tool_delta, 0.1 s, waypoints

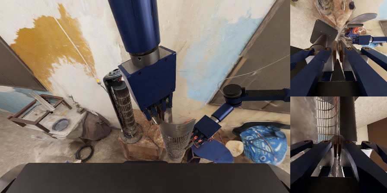R 201 516 169, -73 46 -50, 53 -6 -85, 2. L 38 240 155, 21 98 6, 85 -21 48, 5. Base. Camera 858, 0 71 71, 100 0 0

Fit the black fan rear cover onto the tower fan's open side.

R499499499500500500528 L501498501501500501495 B500500500
